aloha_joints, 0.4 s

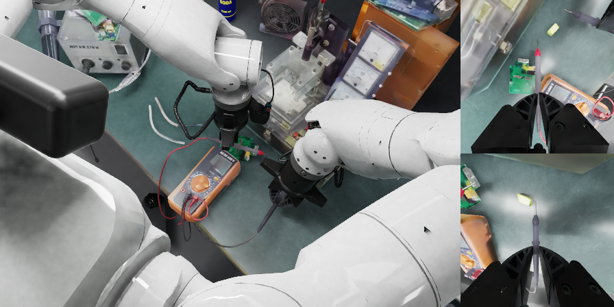R joints 6 -60 -55 -92 169 30 -28, 317 -132 57, -23 18 -96, -7 -98 -16, 10. L joints -2 -78 38 -82 -96 53 -5, 386 27 80, -6 -1 -100, -93 -37 6, 10. Camera -3 -201 860, 41 24 -88, 50 -86 0
[-0.041, -1.365, 0.666, -1.428, -1.671, 0.929, -0.095, 0.11, 0.108, -1.050, -0.953, -1.605, 2.957, 0.530, -0.496, 0.11]

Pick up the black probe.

[-0.040, -1.181, 0.646, -1.659, -2.089, 0.772, 0.420, 0.00, 0.094, -1.004, -0.900, -1.700, 3.016, 0.343, -0.631, 0.00]
